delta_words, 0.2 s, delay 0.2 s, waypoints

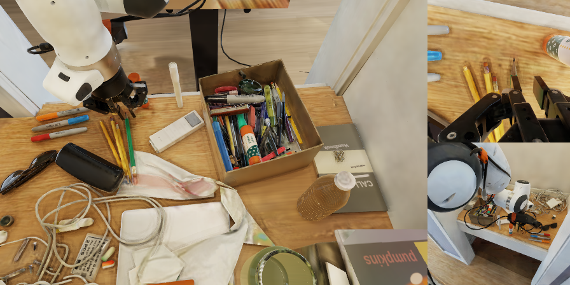R -202 516 340, 1 100 7, 97 -3 25, 22. Camera 553, 0 89 45, 100 0 0

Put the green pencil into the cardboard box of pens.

R left 6 down 15 near 12 tipnear 1 tipleft 2 open 1
